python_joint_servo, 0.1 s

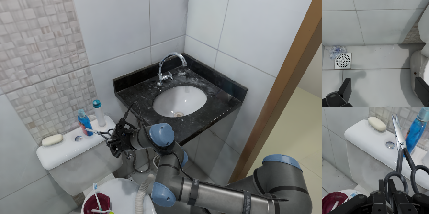R joints -48 -58 -118 -42 81 -6, 439 -142 -8, 69 41 -60, 61 -77 18, 8. L joints -45 -53 -111 -84 71 39, 371 363 -70, 47 1 -88, 2 -100 0, 87. Camera -118 1 701, 60 -43 -68, -58 -81 1
right.servo_j([-0.834, -1.011, -2.054, -0.730, 1.415, -0.110])
right.gripper.move(0.008)
left.servo_j([-0.790, -0.922, -1.944, -1.468, 1.238, 0.687])
left.gripper.move(0.087)

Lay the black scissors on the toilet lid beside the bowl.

right.servo_j([-0.810, -0.997, -2.081, -0.700, 1.419, -0.111])
right.gripper.move(0.000)
left.gripper.move(0.088)
